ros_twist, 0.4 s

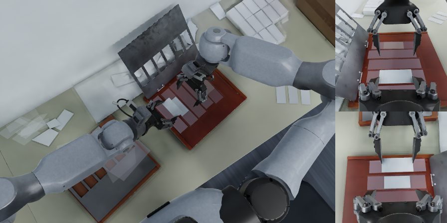R 392 -289 83, -6 34 -94, 99 14 -1, 89. L 387 -217 80, 11 -73 -67, -99 -15 0, 74. Camera 107 -22 1222, 23 -15 -96, -55 -84 0

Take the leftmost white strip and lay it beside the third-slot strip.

right_twist: {linear: {x: -0.001, y: 0.039, z: -0.002}, angular: {x: 0.00, y: 0.00, z: 0.00}}
right_gripper: {position: 0.090}
left_twist: {linear: {x: 0.000, y: 0.000, z: 0.000}, angular: {x: 0.00, y: 0.00, z: 0.00}}
left_gripper: {position: 0.063}
